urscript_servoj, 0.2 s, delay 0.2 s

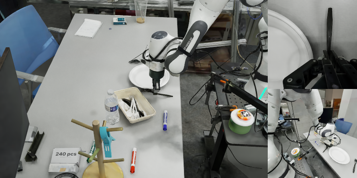R joints 16 28 -12 -130 14 158 -14, 528 20 38, 0 -1 -100, -12 99 -1, 13. Camera 579 1131 1071, 4 -74 -68, -100 -6 0
servoj([0.2710, 0.4959, -0.2010, -2.2732, 0.2362, 2.7547, -0.2447])
rq_move(219)

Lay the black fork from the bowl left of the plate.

servoj([0.2522, 0.5405, -0.1707, -2.2785, 0.2580, 2.8093, -0.2738])
rq_move(179)
